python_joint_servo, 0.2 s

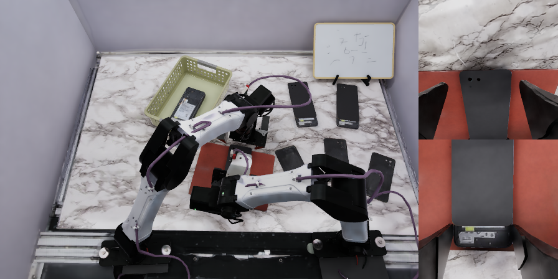R joints 77 113 72 -48 47 91, 170 14 34, 69 -17 -70, -24 -97 -1, 76. L joints -47 126 101 -48 -10 -31, 329 -24 50, 33 -9 -94, -25 -97 0, 92. Camera -155 76 940, 49 0 -87, -3 -100 -2
right.servo_j([1.342, 1.975, 1.251, -0.838, 0.813, 1.583])
right.gripper.move(0.076)
left.servo_j([-0.822, 2.194, 1.756, -0.837, -0.170, -0.540])
left.gripper.move(0.092)

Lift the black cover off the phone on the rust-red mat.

right.servo_j([1.350, 2.013, 1.249, -0.825, 0.860, 1.611])
right.gripper.move(0.062)
left.servo_j([-0.823, 2.204, 1.720, -0.781, -0.168, -0.539])
